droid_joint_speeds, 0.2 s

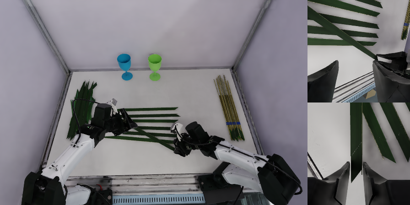R joints 33 60 21 -11 -20 -6, 173 -129 55, 33 62 -71, 77 -61 -19, 21. L joints -26 76 51 -21 19 -42, 273 89 166, 46 -58 -67, -3 -77 64, 56. Camera -132 26 985, 54 -7 -84, -14 -99 -1

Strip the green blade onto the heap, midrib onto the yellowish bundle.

[0.44, 0.06, 0.14, 0.10, 0.80, 1.31, 0.82, -0.22, 0.16, -0.18, 0.59, -0.05, -0.37, 0.37]
